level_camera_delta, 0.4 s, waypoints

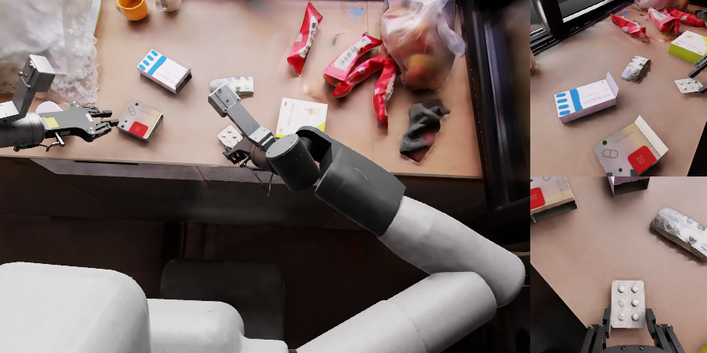R -57 733 313, -40 80 45, 75 0 66, 41. L -330 695 353, 62 64 45, 58 1 -81, 21. Camera 758, 1 95 31, 100 -1 0

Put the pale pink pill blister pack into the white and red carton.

R378494512502451501497 L500500500500500500499
